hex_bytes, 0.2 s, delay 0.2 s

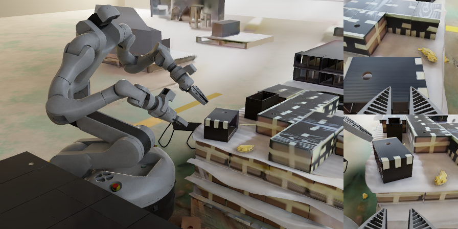R 50 682 1755, 55 59 59, 72 1 -69, 32. L 176 674 2050, 68 66 -32, -41 -2 -91, 25. Camera 861, 0 34 94, 100 0 0

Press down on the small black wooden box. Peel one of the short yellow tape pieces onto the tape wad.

8B884793784D7C47ACB7E8697D586B7F7796814C79
